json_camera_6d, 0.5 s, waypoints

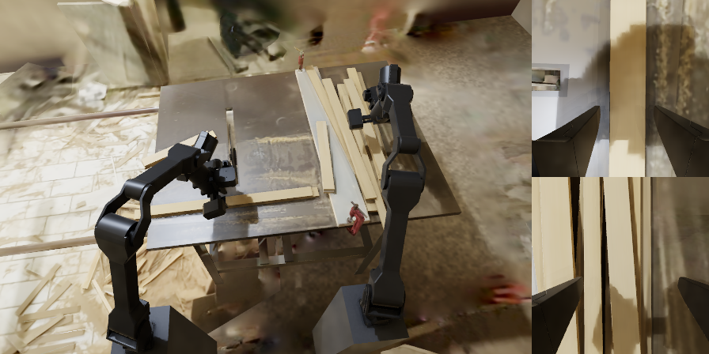R 355 -178 1068, 10 12 99, 99 -13 -9, 86. L -127 67 994, 38 50 78, 14 80 -58, 47. Camera 900, -2 -54 -84
{"right": {"position": [0.355, -0.178, 1.068], "rotation": [-0.120, -0.984, 0.135, 0.988, -0.132, -0.085], "gripper": 0.086}, "left": {"position": [-0.127, 0.067, 0.994], "rotation": [0.917, -0.323, -0.234, 0.135, 0.804, -0.579], "gripper": 0.047}}

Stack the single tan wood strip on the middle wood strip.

{"right": {"position": [0.355, -0.178, 1.068], "rotation": [-0.120, -0.983, 0.135, 0.988, -0.133, -0.085], "gripper": 0.086}, "left": {"position": [-0.127, 0.051, 0.970], "rotation": [0.917, -0.322, -0.236, 0.134, 0.805, -0.578], "gripper": 0.086}}
